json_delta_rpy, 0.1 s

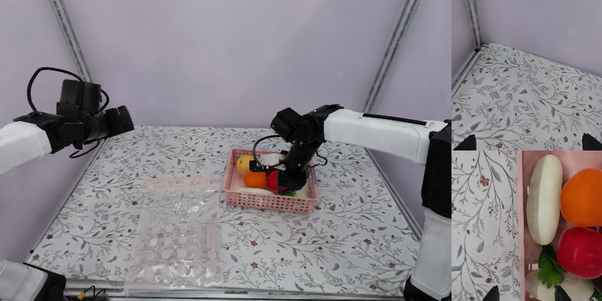R 303 -142 129, 10 21 -97, 99 -13 8, 45. L 400 339 275, 85 7 -52, 21 -95 22, 89. Camera -181 6 668, 76 2 -64, 2 -100 -1

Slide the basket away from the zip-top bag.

{"right": {"position": {"x": -0.3, "y": 1.6, "z": -9.4}, "rotation": {"roll": -0.7, "pitch": 1.1, "yaw": -0.1}, "grip": 0.49}}
